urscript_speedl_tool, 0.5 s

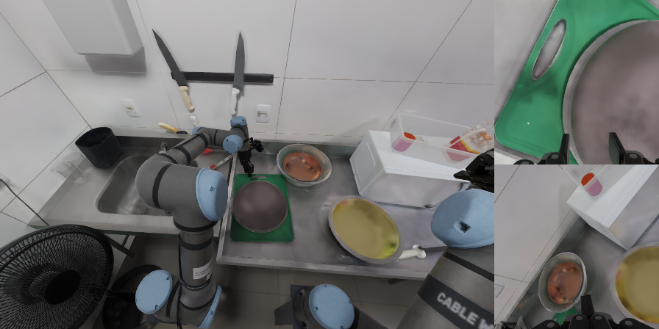R 472 319 248, 14 68 72, 54 56 -63, 0. L 9 815 641, 15 96 -22, 44 -26 -86, 40. Camera 938, 0 76 65, 100 0 0

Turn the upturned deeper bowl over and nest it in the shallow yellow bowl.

speedl(in_tool([0.000, 0.000, 0.000, 0.00, 0.00, 0.00]), a=5) # right
rq_move(254) # right
speedl(in_tool([-0.011, -0.009, -0.004, -0.02, 0.02, -0.08]), a=5) # left
rq_move(139) # left
